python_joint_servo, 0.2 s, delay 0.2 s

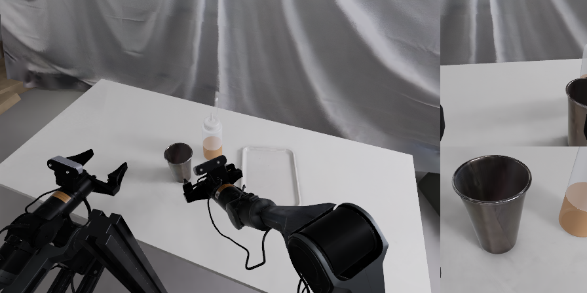R joints 44 101 -44 4 -24 -3, 277 62 141, 54 69 -48, 78 -62 -1, 99. L joints -1 1 -1 1 15 2, 182 298 207, 99 2 -14, 1 -100 -8, 99. Camera -108 -143 748, 62 25 -75, 37 -93 0
right.servo_j([0.763, 1.763, -0.765, 0.065, -0.416, -0.054])
right.gripper.move(0.099)
left.servo_j([-0.015, 0.015, -0.020, 0.011, 0.258, 0.036])
left.gripper.move(0.099)

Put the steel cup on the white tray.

right.servo_j([0.778, 1.833, -0.844, 0.034, -0.427, -0.047])
